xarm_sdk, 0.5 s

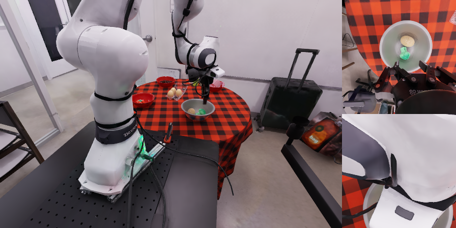R 514 -231 110, 3 0 -100, 98 20 3, 66. Camera -344 -266 557, 81 22 -54, 26 -96 0
arm.set_servo_cartesian([514.4, -231.3, 110.2, 178.5, 0.3, 101.5])
arm.set_gripper_position(685)

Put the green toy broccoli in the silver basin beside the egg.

arm.set_servo_cartesian([504.4, -228.4, 156.2, 180.0, 0.0, 101.5])
arm.set_gripper_position(689)
